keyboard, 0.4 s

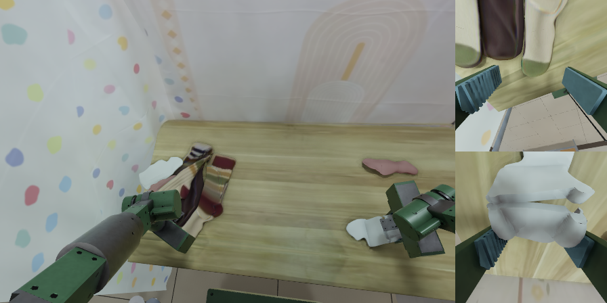R 349 762 129, 12 99 1, -9 0 100, 60. L -232 756 125, 0 100 1, 83 0 -56, 83. Camera 817, -10 89 44, 99 12 0

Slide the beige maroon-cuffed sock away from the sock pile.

R> d22 f5 w4 x3 L> d1 f9 w2 i1 q1 x12
